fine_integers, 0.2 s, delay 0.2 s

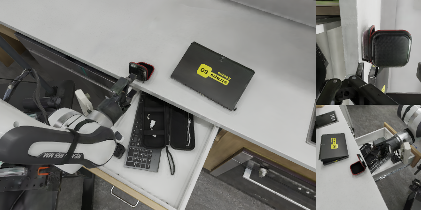R 494 141 53, 56 82 -15, 9 12 99, 77. Camera 557 -244 658, 2 44 -90, 100 -6 -1
49363,14053,5339,6320,20346,17491,7668

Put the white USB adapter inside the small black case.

49733,11333,3884,7816,23930,13901,7707
